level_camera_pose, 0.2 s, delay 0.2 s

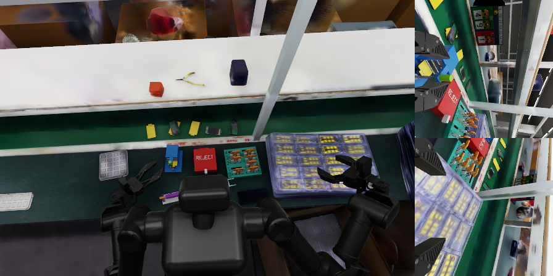R 515 1009 401, -43 59 68, 86 3 52, 108. L -273 1136 428, 66 15 74, 75 -1 -66, 45. Camera 1274, -1 89 46, 100 2 0
R629752350457559568586503552108 L432784357566515574575499434045

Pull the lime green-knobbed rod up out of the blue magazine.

L439789359571509570570501429045
